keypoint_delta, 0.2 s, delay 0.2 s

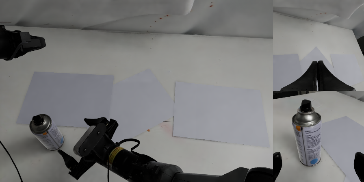R -157 601 237, -79 34 50, 54 1 84, 97. L -235 432 410, 64 51 57, 74 -60 -30, 0. Camera 725, 0 85 53, 100 0 0

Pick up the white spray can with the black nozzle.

R471510505495494491494491502 L491490494513482498516483500
